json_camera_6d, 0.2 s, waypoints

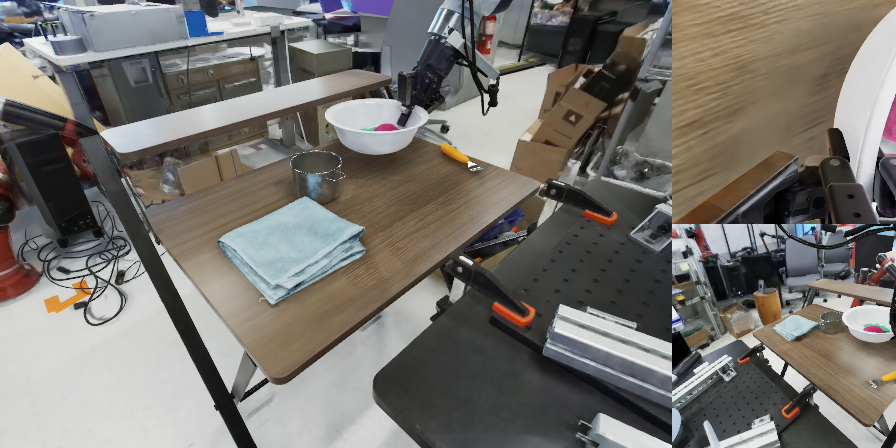R 150 -223 808, -44 85 28, -75 -17 -64, 10. Camera 372, -2 -81 -59
{"arm": {"position": [0.150, -0.223, 0.808], "rotation": [0.497, 0.490, -0.716, -0.751, -0.171, -0.638], "gripper": 0.010}}

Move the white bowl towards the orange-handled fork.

{"arm": {"position": [0.148, -0.224, 0.811], "rotation": [0.498, 0.495, -0.712, -0.749, -0.168, -0.641], "gripper": 0.000}}
